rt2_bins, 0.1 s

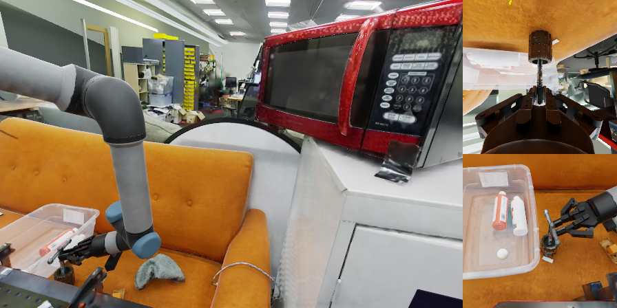R 387 92 140, -31 91 -29, -95 -31 4, 16. Camera -121 -559 788, 93 17 -34, 21 -98 8

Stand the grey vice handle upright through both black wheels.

0 127 128 126 128 128 128 255
